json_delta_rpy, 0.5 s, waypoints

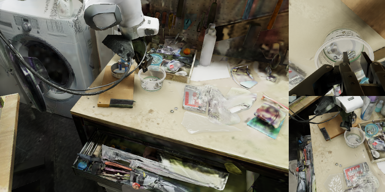R 730 -51 108, 22 6 -97, -34 94 -2, 24. Camera 505 -723 617, 24 69 -68, 95 -32 1

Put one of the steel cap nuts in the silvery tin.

{"arm": {"position": {"x": 67.3, "y": -142.6, "z": -25.5}, "rotation": {"roll": 0.2, "pitch": 1.4, "yaw": -33.8}}}
